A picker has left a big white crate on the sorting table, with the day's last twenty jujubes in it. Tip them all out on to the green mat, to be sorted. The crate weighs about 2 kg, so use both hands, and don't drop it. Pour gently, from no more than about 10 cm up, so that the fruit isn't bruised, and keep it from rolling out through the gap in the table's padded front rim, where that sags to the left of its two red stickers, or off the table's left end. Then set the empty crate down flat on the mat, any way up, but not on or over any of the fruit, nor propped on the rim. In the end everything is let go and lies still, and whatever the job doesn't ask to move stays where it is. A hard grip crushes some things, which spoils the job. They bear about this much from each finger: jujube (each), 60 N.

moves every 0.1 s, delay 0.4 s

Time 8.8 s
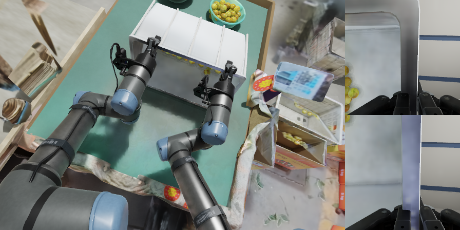C568 R579636358531510594500401511008 L509639380531510595501401510008

R499499494503500498492 L499497495503499498492
R499500491505500497492 L498498493505499497492
R498503492505500497492 L497502493505499498492
R498503493506500498492 L497501494506500498492
R497503493506500498492 L496502494506500498492
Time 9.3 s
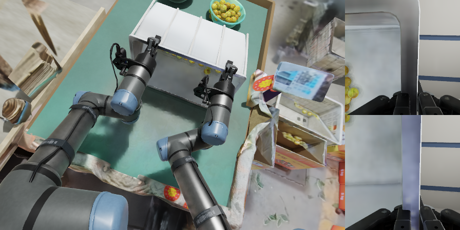C568 R580635357531508595500400508008 L510638379531507595500400508008

R498502494505500498492 L497502495506500497492
R498502494505500497492 L497502496505500498492
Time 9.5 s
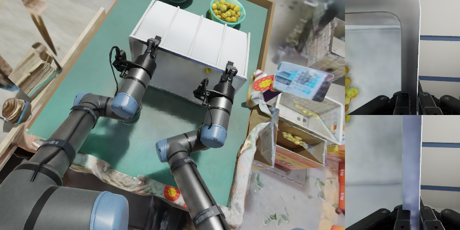C568 R579635355531504595498400504008 L509637378530503595498400504008

R498502496504500498492 L498502497504499498492
R498502496504500498492 L497500498504499498491
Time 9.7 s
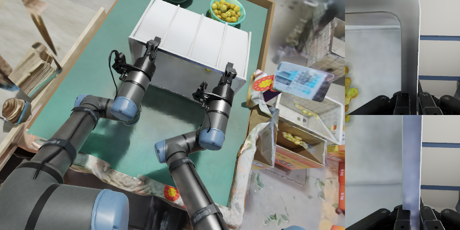C568 R579635354531499595497400500008 L509637376531499595497400500008

R498501497503500498492 L497500498504499498491
R499501497504500498492 L498500498504500498491
